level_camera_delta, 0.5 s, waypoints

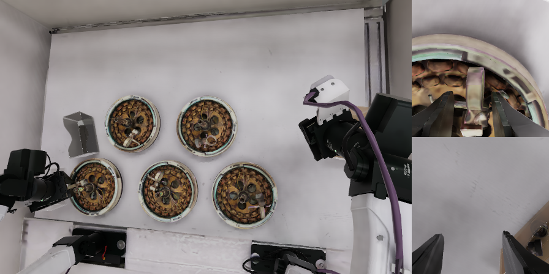R 154 554 58, -29 83 47, 86 1 51, 45. L -566 623 -100, -39 90 -20, -42 2 91, 28. Camera 698, -19 98 9, 98 19 0

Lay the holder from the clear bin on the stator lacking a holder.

R500500500500500500501 L499497499500499501501
